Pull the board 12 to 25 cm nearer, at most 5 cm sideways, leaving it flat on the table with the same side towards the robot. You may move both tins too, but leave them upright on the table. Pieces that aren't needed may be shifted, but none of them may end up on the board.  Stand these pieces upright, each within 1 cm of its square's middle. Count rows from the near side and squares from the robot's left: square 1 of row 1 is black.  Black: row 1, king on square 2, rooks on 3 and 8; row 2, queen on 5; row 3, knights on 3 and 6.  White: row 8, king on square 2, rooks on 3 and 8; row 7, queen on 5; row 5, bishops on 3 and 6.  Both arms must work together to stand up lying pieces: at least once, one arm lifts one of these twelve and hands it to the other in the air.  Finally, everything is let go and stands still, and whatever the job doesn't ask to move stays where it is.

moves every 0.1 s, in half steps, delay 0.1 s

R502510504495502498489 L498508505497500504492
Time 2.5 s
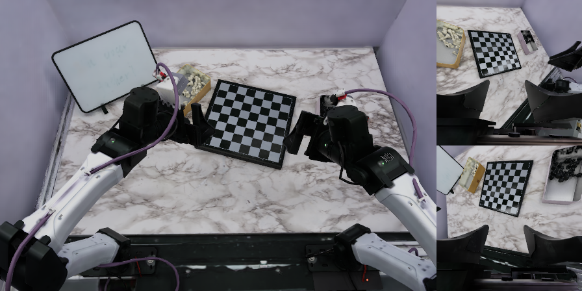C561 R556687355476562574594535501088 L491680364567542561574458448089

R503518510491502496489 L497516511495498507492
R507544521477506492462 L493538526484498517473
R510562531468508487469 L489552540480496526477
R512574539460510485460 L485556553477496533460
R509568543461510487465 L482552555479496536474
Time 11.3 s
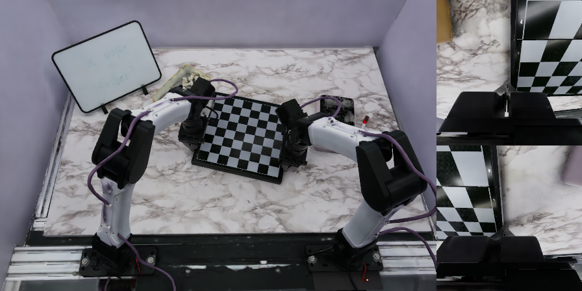C561 R556737360501598520597504478000 L483737378506599515597497475000

R491494509 L509496522
R491494509 L511496521
R491494509 L510496515
R491494509 L509496513
R491494509 L509496513
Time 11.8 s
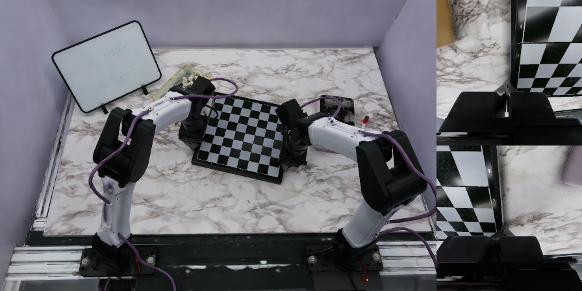C561 R556737360501598520597504478000 L483737379506599515597497475000

R499486507504500500500 L509488513506500499500
R509478504504502495500 L508480511509498500500
R507480505504502495500 L506480508509498500500
R507480505 L508482507509498500500
R503480505 L508482507507498501500
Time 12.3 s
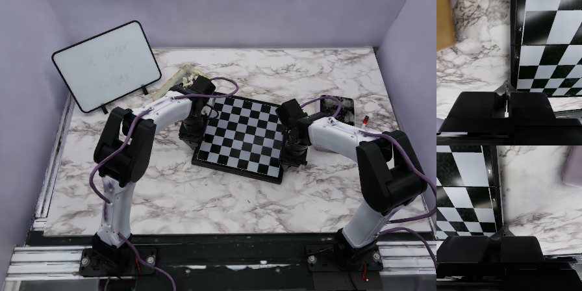C561 R556737360501598520597504478000 L483737380507599515597497475000

R500482504 L510482506507498501500
R488478511505502502500 L522480507507498496500
R477478517508502507500 L532478505506498490500
R461474525510500515500 L549476503507500483500
R451472531513500520500 L560474502506502477500
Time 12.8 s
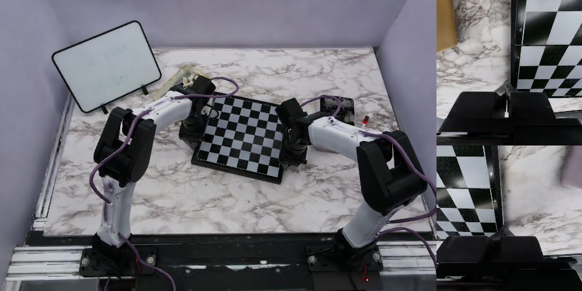C561 R555737361501598521597504478000 L483737380506599516597498475000

R442468535516500526500 L568474500504502473500
R434466542518500529500 L577472500505504470500
R429464545519500531500 L582470497504504469500
R423462548521500534500 L587470497505504466500
R418458550521500536500 L591468497504504464500
R413456553522500538500 L597468496503504462500
R409454555524500541500 L602466496503506460500
R404452558525500543500 L605466494503506458500
R404452558525498543500 L608466495503506458500
R405452560525500543500 L607466493503506458500
R404452558525500543500 L605466494503506458500
R404452558525500543500 L606464496503506458500
R404452558525498543500 L605466494503506458500
R404452558525500543500 L605466494503506458500
R404452558525500543500 L605466494503506458500
R404452558525498543500 L605466494503506458500
R404452558525498543500 L605466494503506458500
R420458549521500534500 L592462490502504465500
R434462542516502526500 L577456484504502473500
R435462539514502526500 L576458482502504474500
R435464535514502526500 L577458479499504473500
R435466530514502526500 L576460473499504473500
R435468523511500526500 L575460467499502473500
R436468516511500526500 L575460458499502473500
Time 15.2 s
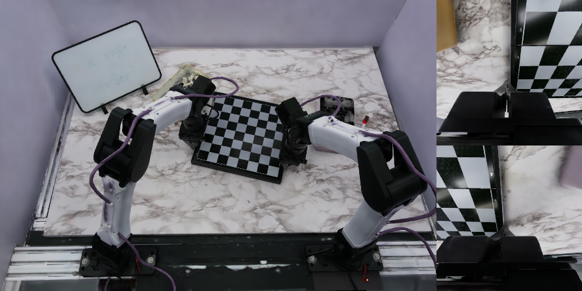C561 R555736361501598521597504477000 L483737380506599516597498476000

R437468509511498526500 L575460449499500473500
R437468497512498527500 L574460436499500473500
R439470487512498527500 L573462429498500471500
R440472477511496528500 L576462426500500470500
R440476473511496528500 L576464426502498470500
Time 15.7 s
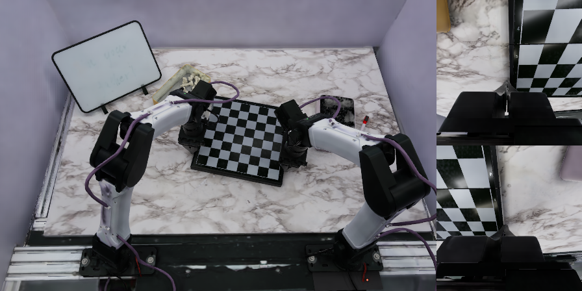C561 R555735358502598522598503479000 L483736374504599515597500477000

R443480469510496527500 L575464428504496469500
R444482467508496528500 L575464428504496469500
R445482468508496528500 L574466431503496467500
R446484467507498526500 L575466433503496467500
R447484465507498526500 L573468432503496467500
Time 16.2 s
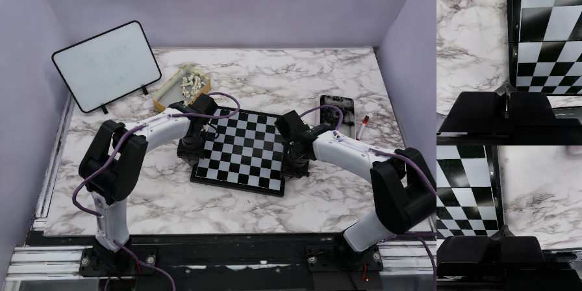C561 R555735350500597523598504482000 L482735363503599516598501480000

R449486464507498526500 L574470434504496469500
R449486477505498527500 L573470450504496469500
R448486480504500525500 L573470454505496466500
R449488484504500525500 L571472460505496466500
R449488484504500525500 L571472462505498466500
